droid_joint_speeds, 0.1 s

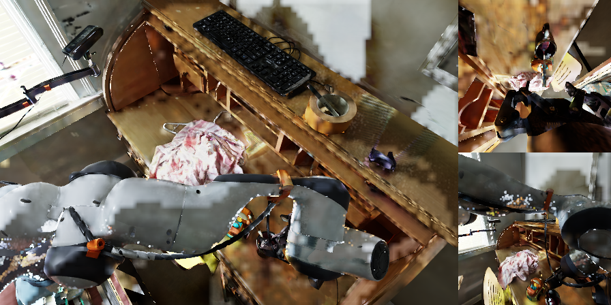R joints -40 46 -3 -63 27 81 -142, 549 -336 202, -6 60 -80, -99 -11 0, 88. Camera 293 -465 978, 35 44 -83, 79 -62 0

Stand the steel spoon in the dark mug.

[-0.01, 0.01, 0.01, 0.01, -0.01, 0.00, 0.00, 0.01]
